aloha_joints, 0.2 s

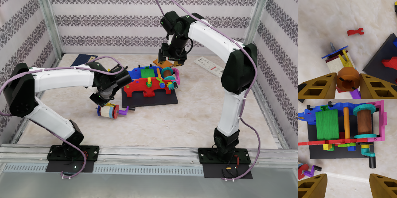R joints 37 95 101 -71 2 34, 307 -79 239, 35 21 -91, 7 -98 -20, 49. L joints -55 66 48 -62 -35 -107, 197 197 131, 56 23 -80, 73 -59 34, 24. Camera -534 -14 820, 73 2 -69, 2 -100 0
[-0.960, 1.154, 0.843, -1.083, -0.618, -1.869, 0.26, 0.651, 1.659, 1.757, -1.248, 0.038, 0.596, 0.53]

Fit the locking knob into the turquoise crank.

[-1.118, 1.232, 0.854, -0.984, -0.850, -1.892, 0.00, 0.651, 1.659, 1.757, -1.248, 0.038, 0.596, 0.53]
